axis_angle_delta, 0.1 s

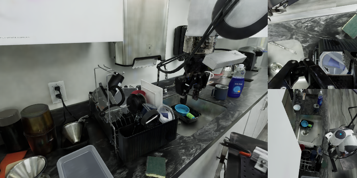R 349 65 410, 4 -8 -100, 44 90 -5, 57. Camera 244 552 622, 55 -76 -35, -81 -58 -1

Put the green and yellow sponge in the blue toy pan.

position: 2.0 9.2 -3.7; rotation: -0.20 -0.64 -0.74 13.5; gripper: 5.6
